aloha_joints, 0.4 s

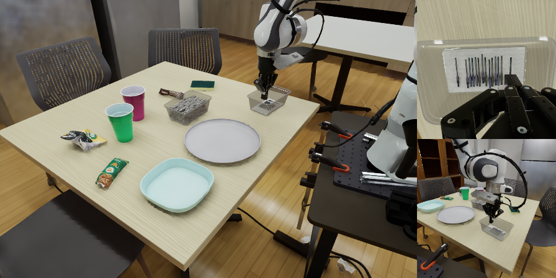R joints -18 24 -9 -133 8 155 -16, 447 -242 63, -2 1 -100, 34 94 0, 3. Camera 215 790 583, 35 -74 -58, -91 -42 -1
[-0.317, 0.413, -0.165, -2.329, 0.145, 2.709, -0.283, 0.03]

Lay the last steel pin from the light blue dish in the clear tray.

[-0.344, 0.479, -0.132, -2.313, 0.168, 2.784, -0.318, 0.00]
